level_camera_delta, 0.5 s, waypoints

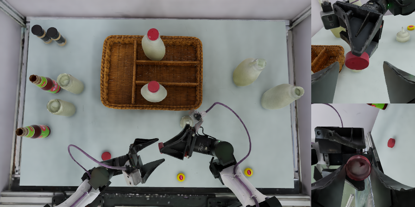R 30 840 -58, -98 0 22, 6 95 29, 37. L 9 841 -73, 96 -11 27, 29 25 -92, 69. Camera 1008, 0 99 11, 100 0 0

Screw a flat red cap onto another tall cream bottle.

R500500500500500500489 L504495505502500500501
